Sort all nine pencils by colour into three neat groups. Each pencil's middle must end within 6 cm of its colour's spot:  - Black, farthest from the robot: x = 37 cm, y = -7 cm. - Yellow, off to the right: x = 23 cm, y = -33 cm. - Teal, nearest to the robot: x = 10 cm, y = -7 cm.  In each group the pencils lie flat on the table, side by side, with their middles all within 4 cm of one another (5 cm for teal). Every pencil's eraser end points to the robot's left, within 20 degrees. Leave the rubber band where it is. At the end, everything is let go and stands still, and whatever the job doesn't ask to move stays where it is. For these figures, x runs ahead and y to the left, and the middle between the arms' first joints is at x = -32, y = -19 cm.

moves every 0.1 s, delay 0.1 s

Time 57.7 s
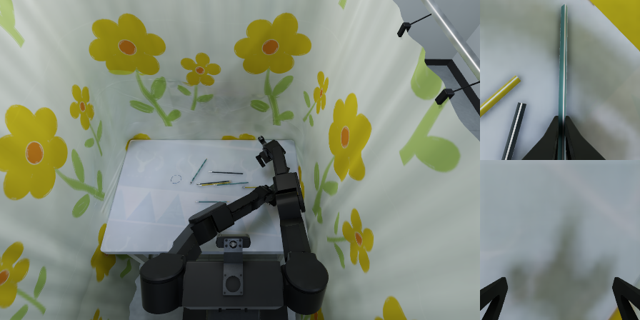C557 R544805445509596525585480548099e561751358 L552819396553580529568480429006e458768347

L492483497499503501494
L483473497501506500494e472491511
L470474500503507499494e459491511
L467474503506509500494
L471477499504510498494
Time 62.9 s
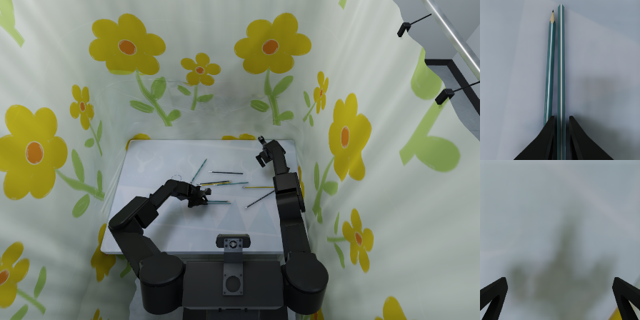C557 R544805445509596525585480548099e561751358 L460818387557582500500500400013e388747337

hold
hold
L500492501
L500484502
L498477510501495502515
L494474519501490504515
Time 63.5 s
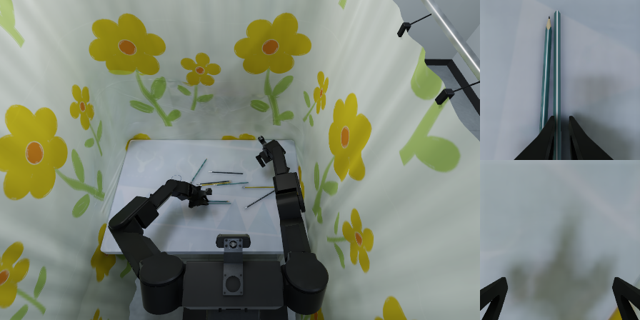C557 R544805445509596525585480548099e561751358 L462816386556583499501498400015e388747337

L488476529502486505509
L486480534502483506500
L487487532501483506500
L489489532501484505500
L490490533500483505500
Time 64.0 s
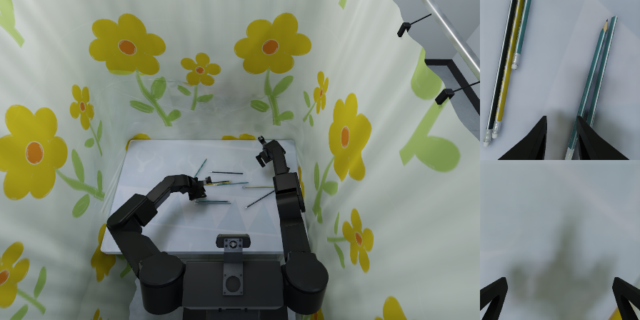C557 R544805445509596525585480548099e561751358 L457811397546588511528498404026e387745338

L492491535500483505500
L493493535499483504500
L492493535499482504500
L491494535499482505500
L491494534498483504500
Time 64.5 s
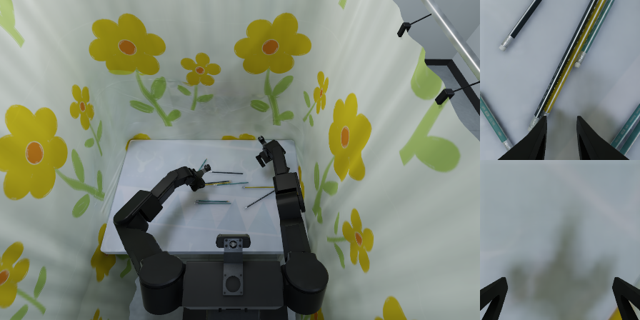C557 R544805445509596525585480548099e561751358 L453811411532593520557499418026e393746342

L491494535498483503500
L490495535498482504500e521500515
L490495533497484504500e522499515
L492496531498485502500
L490496529498486502500
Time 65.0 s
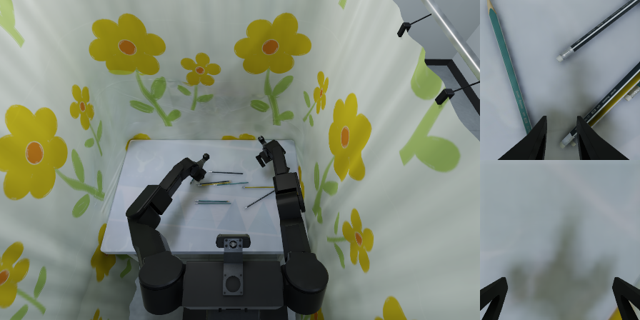C557 R544805445509596525585480548099e561751358 L451812424520596521577497437026e402747348

L487496525498488503500
L490495518500492503500
L493496515500494502500
L493496515499494502500
L493495516500494501500
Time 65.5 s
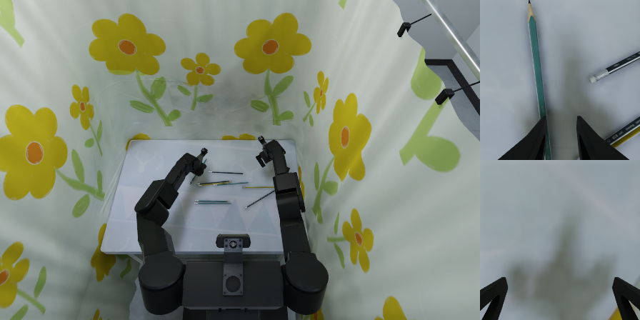C557 R544805445509596525585480548099e561751358 L448815431514597519586498449026e409746353

L495494514501495501500
L493497511501496501500
L494498511500496501500
L495495510501497501500
L497494509
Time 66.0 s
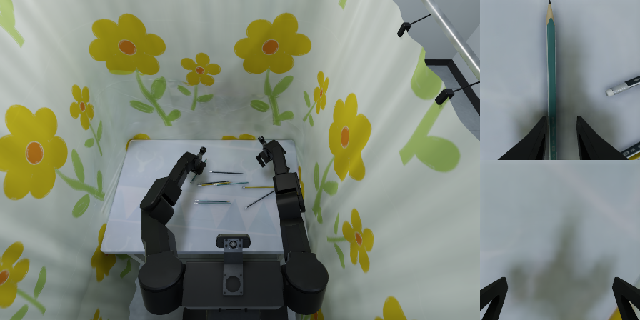C557 R544805445509596525585480548099e561751358 L447817434512598518589497455026e414746355

L496495508
L496496507
L496494506
L497492506
L497492506
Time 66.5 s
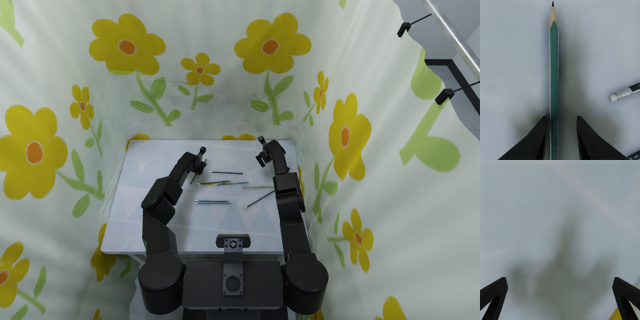C557 R544805445509596525585480548099e561751358 L447818434512597519590497456026e415746356

L497492506
L497492506
L497493506
L497495504
L498499501
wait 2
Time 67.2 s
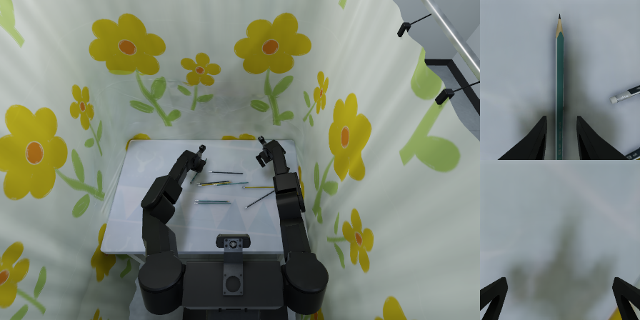C557 R544805445509596525585480548099e561751358 L447816436512597520590498456026e415744356

L499505500
L499509500502501501500
L499511499
L502512496500500500500
L501512495
L502514492
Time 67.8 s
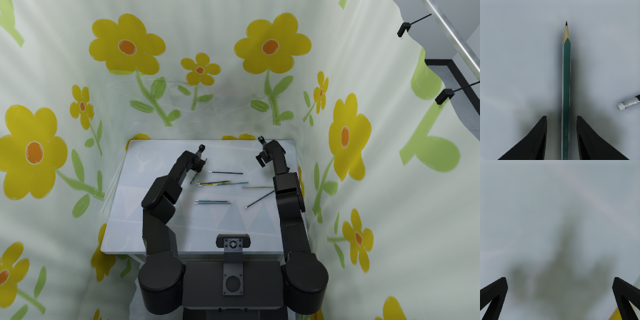C557 R544805445509596525585480548099e561751358 L446816438512596524590500456026e415744357

L502514491
L502515490
L502514490
L502513491
L501511492
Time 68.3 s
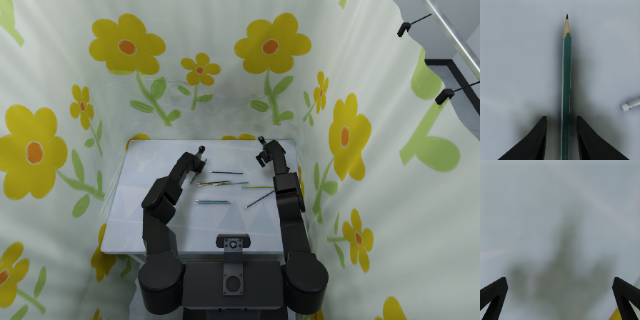C557 R544805445509596525585480548099e561751358 L446819437511596524590500457026e415745356

L501509494
L501508494
L501508494
L501508494
L501508494
L501508494
L501507495
L501507495
L500507495
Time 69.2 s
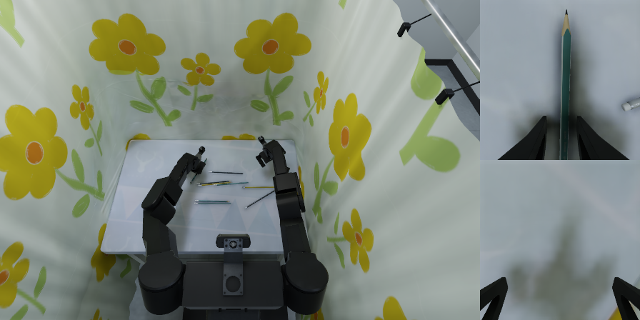C557 R544805445509596525585480548099e561751358 L446819437511596524590500457026e415746356

L500507495
L501507495
L501507495
L501507495
L500507495
L500507495
L500507495499501500481
L500507495499501500481
L499507496499500501482
L498507496499499501493
L499498498499500500494
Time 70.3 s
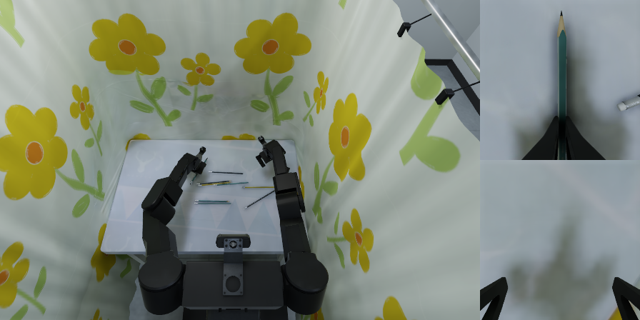C557 R544805445509596525585480548099e561751358 L447819436512596524590500456006e415746355

L499489500499501500494
L503479492499506500494
L506470486501511500494
L509468481503516498494
L513468480504520498494
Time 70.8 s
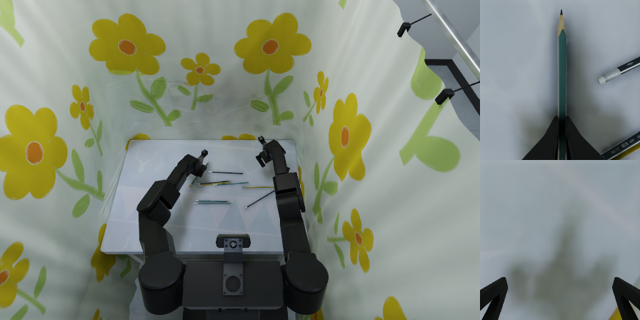C557 R544805445509596525585480548099e561751358 L448817429512598518585500447005e410747353

L517474477504521498494
L518479475503520498494
L515482474503519498494
L513482475503519498494
L513483475502520499494
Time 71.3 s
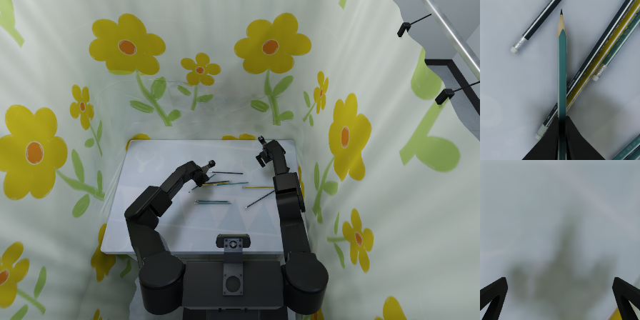C557 R544805445509596525585480548099e561751358 L456812413519597513560499420005e400747347

L513484476502519499494
L514486476503519498494
L513488475503519498494
L511490477502517499494
L510490481503516499494
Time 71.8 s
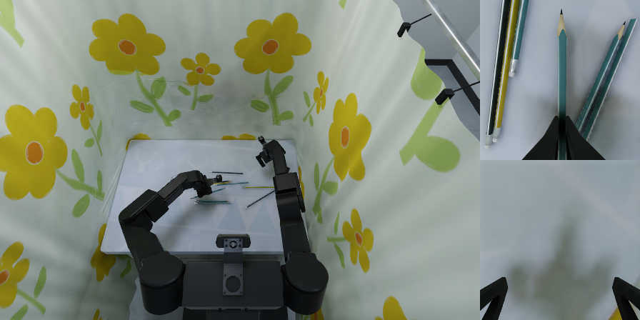C557 R544805445509596525585480548099e561751358 L463812396524597504529497404005e395747344

L509492485503515499494
L506494486503513500494e498501498
L502493496503507500494e498501498
L504495498502505498494
L504493503503505498494
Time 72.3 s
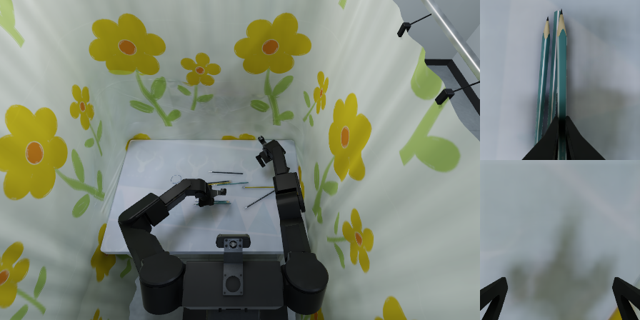C557 R544805445509596525585480548099e561751358 L467815384524597498506496400005e395749342

L504493503503504499494
L503496504503502499494
L504496506503502499494
L503497507503502499494
L504497508503501499494
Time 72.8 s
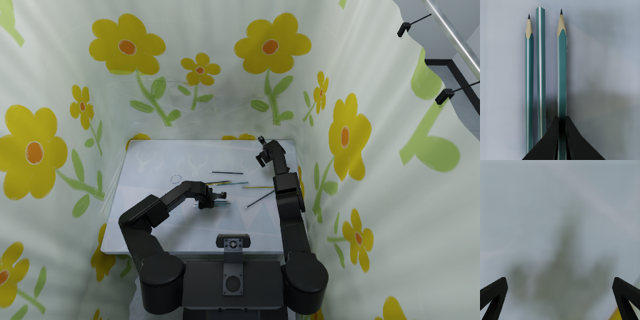C557 R544805445509596525585480548099e561751358 L467818382525597498501497400005e395751342

L503495508
L501496509
L501496511
L501495510
L501494509
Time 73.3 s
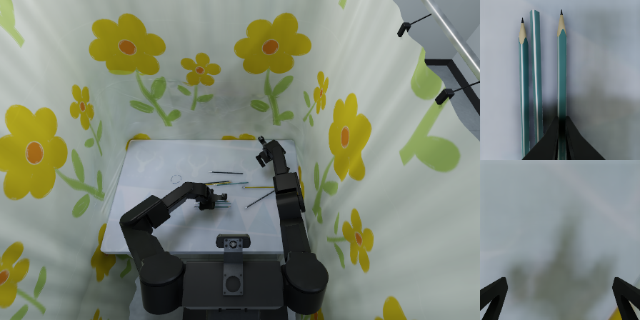C557 R544805445509596525585480548099e561751358 L468819382525597498500498400005e396751341

L501494509
L500494509
L501494509
L501494509
L501494509
L501494509
L501494509
L501494509
L501494509
L501494509
L500494509
L500493506501500500494
L500491503
L500491504
L499491507
L498491511
L498491512
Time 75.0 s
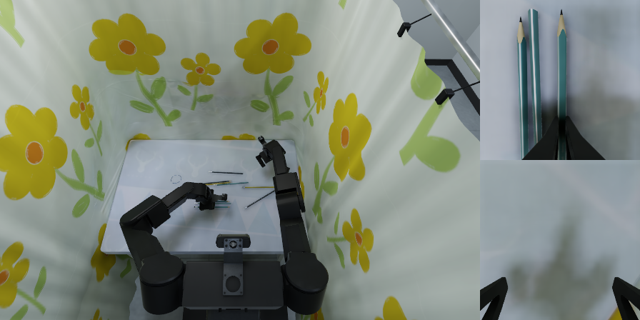C557 R544805445509596525585480548099e561751358 L468819382525597498499498400005e396752341

L498492512
L498493512
L498493512
L498493511
L498493511
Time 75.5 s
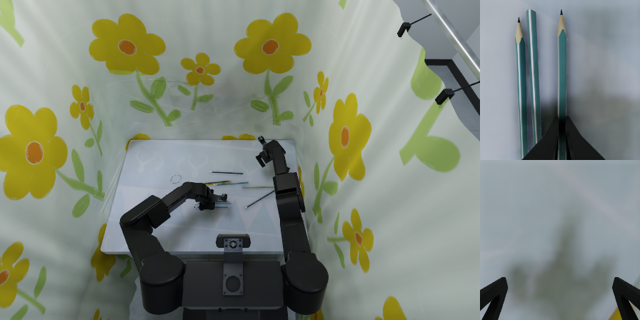C557 R544805445509596525585480548099e561752357 L468819382525597497498498400005e396751341

L498493511
L499493511
L498493511
L498493511
L498493511
L498493511
L498493511
L498493511
L498493511
L498493511
R501500494501500502500 L498493511
R502499487503501503500 L498493511
R500499476508502507500 L499493511502498499514
R508501466510504508500 L498493511502498499507
R510497471511504507500 L498493511
R506489473512504507500 L498488512502498500500
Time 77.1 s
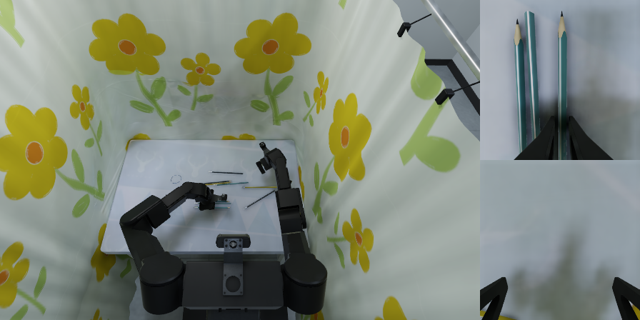C557 R544806435502595531588483545099e564768344 L468819381526597497498497400012e396751341

R504485471513504508500 L499482512
R506488468513504507500 L500479513503498500500
R510496463511505506500 L511476514503497500516
R508493463511505507500 L521471515503496500516
R507491466512504507500 L527469516505497500509
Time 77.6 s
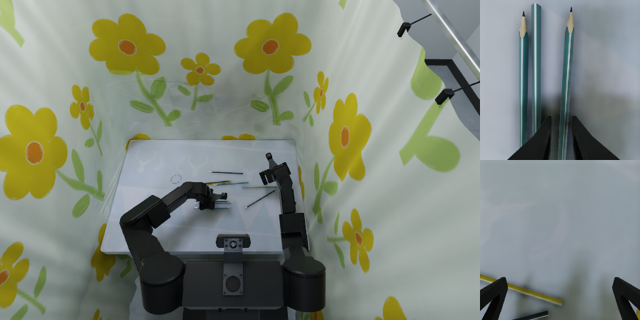C557 R545803420494587548593487535099e567785324 L468818382522597496505495400022e397752342

R507491467512504506500 L537472515504496499500
R509493465511505505500 L541477514503493500500
R508494464511505505500e508515453 L543479514503493500500
R507494464511505505500e507513452 L544480513503493500500
R508494463511504504500 L541482514502492501500e531489522
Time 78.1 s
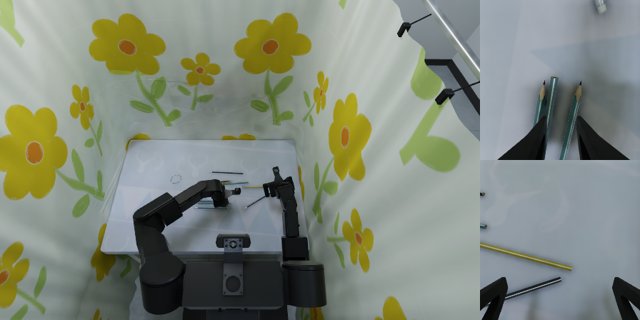C557 R548800404490575565596491525099e568794302 L484814384518598499518496402027e408754347

R506494463511505505500 L540484515502493501500e532485524
R507494463511506505500 L536484518503493503500
R506494463511506504500 L537487518502492502500
R505495466509505503500 L536489514501493502500
R503496466509505504500 L535490515502492503500e537483518
